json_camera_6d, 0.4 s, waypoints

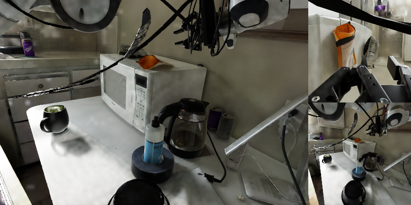R 92 -253 690, -75 3 66, -12 -99 -9, 39. Camera 473, 8 -92 -38
{"arm": {"position": [0.092, -0.253, 0.690], "rotation": [-0.647, 0.144, -0.748, -0.119, -0.989, -0.087], "gripper": 0.039}}

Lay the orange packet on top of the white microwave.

{"arm": {"position": [0.092, -0.253, 0.690], "rotation": [-0.649, 0.147, -0.746, -0.122, -0.989, -0.089], "gripper": 0.038}}
